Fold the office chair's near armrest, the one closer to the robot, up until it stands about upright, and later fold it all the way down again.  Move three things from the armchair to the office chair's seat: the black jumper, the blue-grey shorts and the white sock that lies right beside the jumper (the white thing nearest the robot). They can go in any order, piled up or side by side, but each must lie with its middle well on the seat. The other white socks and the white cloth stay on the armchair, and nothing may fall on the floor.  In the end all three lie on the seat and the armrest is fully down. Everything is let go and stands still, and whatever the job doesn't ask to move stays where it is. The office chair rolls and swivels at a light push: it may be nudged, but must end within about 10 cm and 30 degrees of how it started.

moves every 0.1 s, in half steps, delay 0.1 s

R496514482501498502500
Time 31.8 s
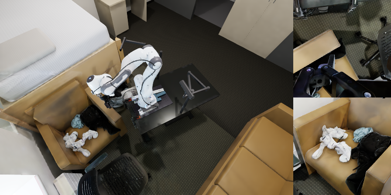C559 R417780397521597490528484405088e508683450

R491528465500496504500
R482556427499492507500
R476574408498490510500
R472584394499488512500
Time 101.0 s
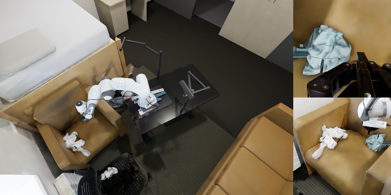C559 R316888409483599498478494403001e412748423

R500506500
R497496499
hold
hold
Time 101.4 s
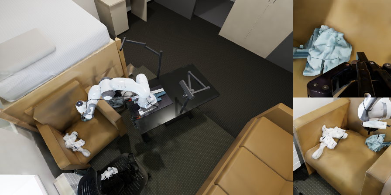C559 R316889409482598498478494403001e412749423

hold
hold
R487518510505496506514
R470536520511494510511
R452560530518492516525
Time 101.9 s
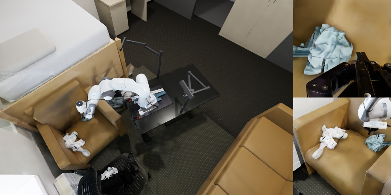C559 R313892411479598501481497402012e412754422

R442566533522492519516
R454560525517494514519
R470556516510496508510
R483544506
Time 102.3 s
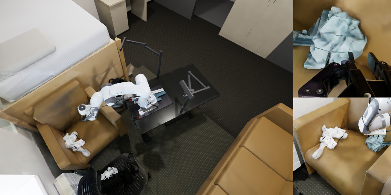C559 R306905416470595510486506401034e413770419

R491538504
R497522499
R496506500
R496496502
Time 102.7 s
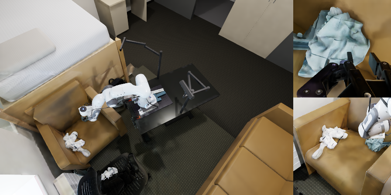C559 R305910416469595511486507401034e414778420

hold
hold
hold
R500504500
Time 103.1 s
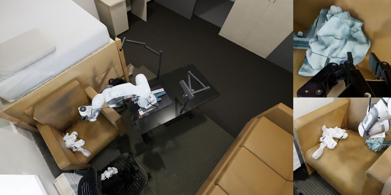C559 R304910417469595511486507401034e414778420

R500510500
R500514500
R497516499
R498514501
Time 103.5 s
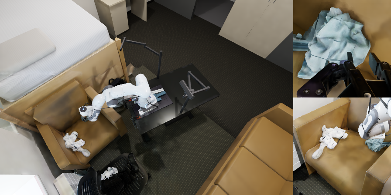C559 R305912417469595511486507401034e414780420

R498512501
R498512501
R498514501
R498516501
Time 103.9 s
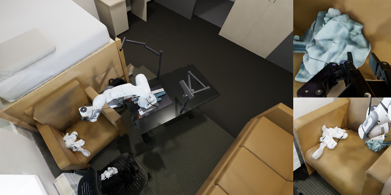C559 R304914416469595511486507401034e415783421

R500500500
R500500500
hold
hold
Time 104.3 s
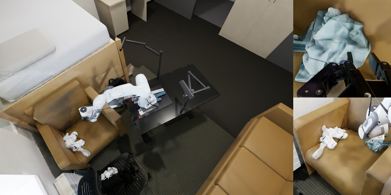C559 R304914417469595511486507401034e415784421

R502502499500500500467
R502500499500500500467
R502500499500500500470
R503500497500500500479
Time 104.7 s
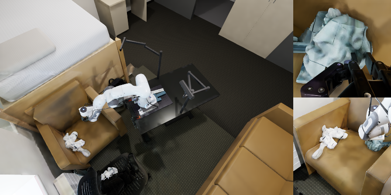C559 R304914417469594511486507401021e415784421

R504500500500500500481
R503500501500500500482
R503500501500500500482
hold
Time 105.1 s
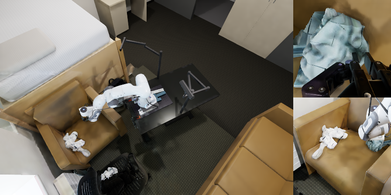C559 R304914417469594511486507401018e415783421

hold
hold
hold
hold
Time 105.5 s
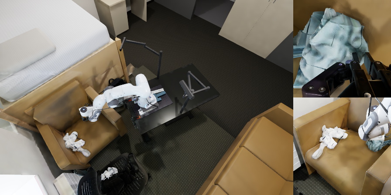C559 R304914416469594511486507401018e415783421

hold
hold
hold
hold
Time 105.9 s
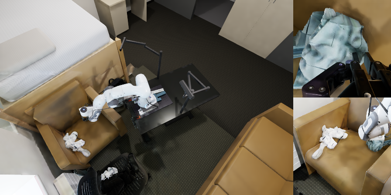C559 R304914416469594511486507401017e415783421

hold
hold
hold
hold
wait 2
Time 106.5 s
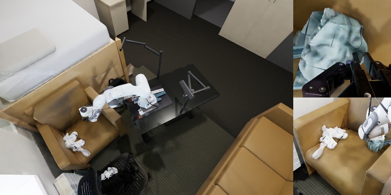C559 R304914416469594511486507401017e415783421

hold
hold
hold
hold
hold
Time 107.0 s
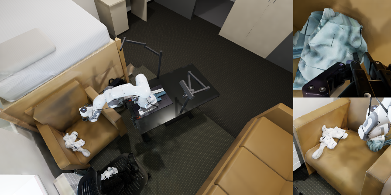C559 R304914416469594511486507401016e415783421

hold
hold
hold
hold
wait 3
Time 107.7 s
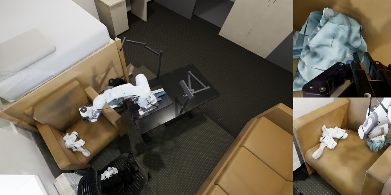C559 R304914416469594511486507401016e415783421

hold
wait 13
R505494496
R507488492
R511484486
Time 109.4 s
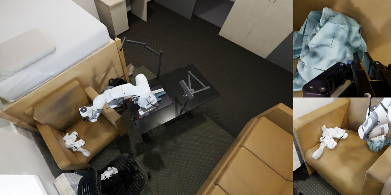C559 R305913416469594511486507401015e414781420

R511482486
R510482489
R509482491
R510476489
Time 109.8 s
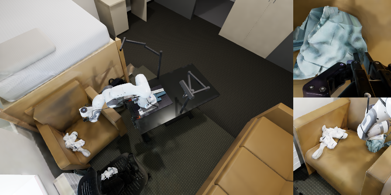C559 R307910413469595510486506401015e414775417

R511472486
R515464484
R514462483
R516462482
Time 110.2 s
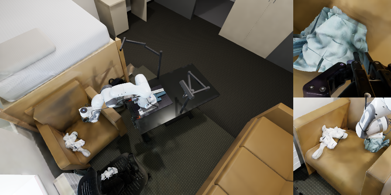C559 R310904410469595510486506401014e414769414

R500500500
R500500500
R495502502
R499488494
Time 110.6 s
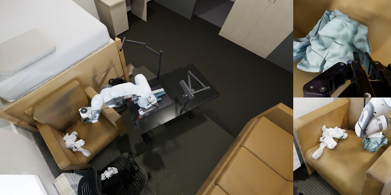C559 R311903409469595511486507401014e414766413

R499492498
R500500504
R497500503
R496498500
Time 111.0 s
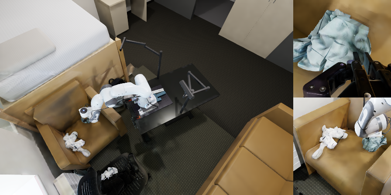C559 R311902408469595511486507401014e414765412

hold
hold
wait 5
R507486492497500497490
R515472484496500495490
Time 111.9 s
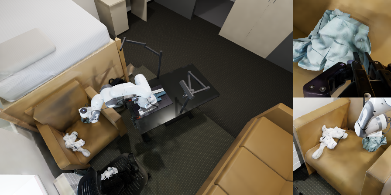C559 R311901408469595511485506401014e414763412

R525456478492498493490
R527452477492500493490
R528456479492500493490
R526458480494500492490
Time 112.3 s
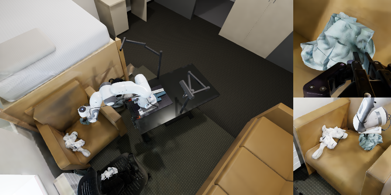C559 R315893404473596507485503401014e414754413

R526458475492500493490
R526454475492498493490
R527456477492498493490
R528456479492500493490
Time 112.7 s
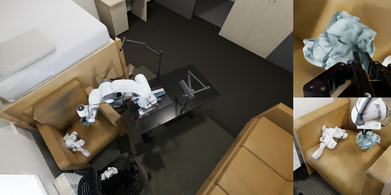C559 R320884398479598501485498401013e416743414

R527456477493500494490
R527456477493500494490
R524462480493500494490
R519468485495498494490
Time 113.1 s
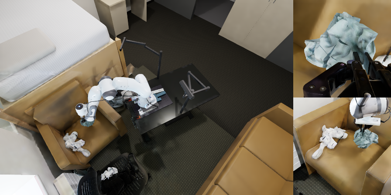C559 R324876394482598498485495401013e418735415

R510484493
R505494496
hold
hold
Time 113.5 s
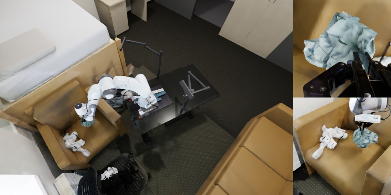C559 R326873393485599496485494401013e419732416

hold
hold
hold
hold
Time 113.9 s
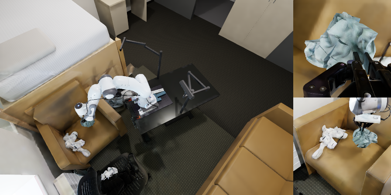C559 R326873393484599496485494401013e419732416

hold
hold
hold
hold
hold
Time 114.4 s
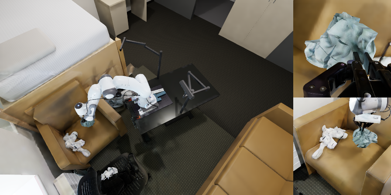C559 R326873393484599496485494401013e419732416

hold
hold
hold
hold
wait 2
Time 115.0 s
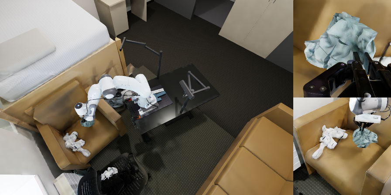C559 R326873393484599496485494401013e419732416

hold
hold
hold
hold
hold
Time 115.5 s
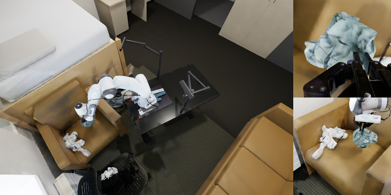C559 R326873393484599496485494401013e419732416

hold
hold
hold
hold
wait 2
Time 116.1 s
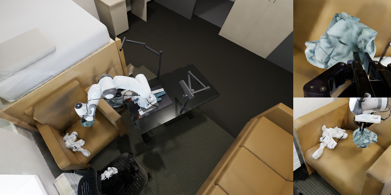C559 R326873393484599496485494401013e419732416

hold
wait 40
R516500482
R532498464498502501490
R564496427
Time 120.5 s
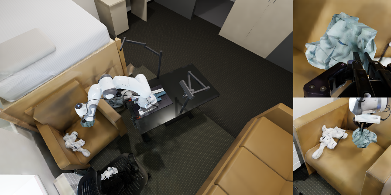C559 R327873391484599496485493401012e420731415

R584496409496504500490
R595496398
R590496402498502501490
R588496403498504501490
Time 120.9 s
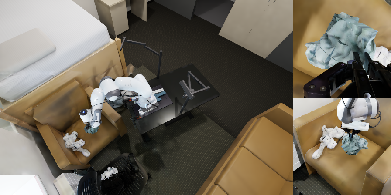C559 R345872371485599493484491402012e426726405

R589498401496504502490
R586498400497504499490
R585500400497504499490
R584500399497506497490
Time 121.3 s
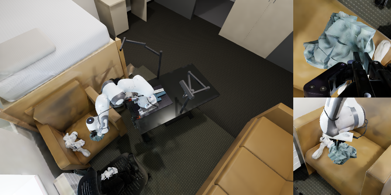C559 R364872349485598491481488402012e436723394

R586502398497506497490
R582504399
R581504398499504498490
R582506395497506497490
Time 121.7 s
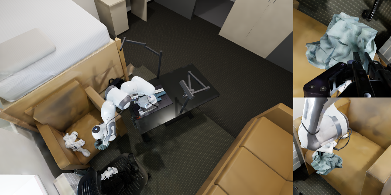C559 R382872327486598489478486403012e447723383

R579506394497506497490
R578510397497504497490
R580514396499504498490
R582522395499506498490
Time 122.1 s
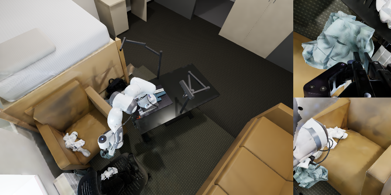C559 R401873305488598487475484405012e458727373

R580526396
R579532398499504498490
R575534403
R562534417499502498490
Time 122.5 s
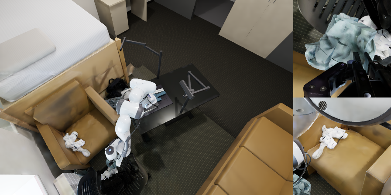C559 R421880281489598486471483406012e470738364

R551536429499502498490
R533534452
R523534463500502500490
R515532476
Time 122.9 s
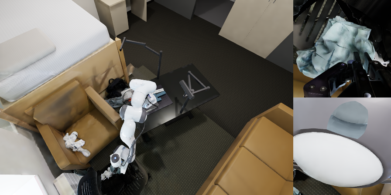C559 R429886270490598486470483406012e475749360

R514532478
R510534484
R507534486
R506536489
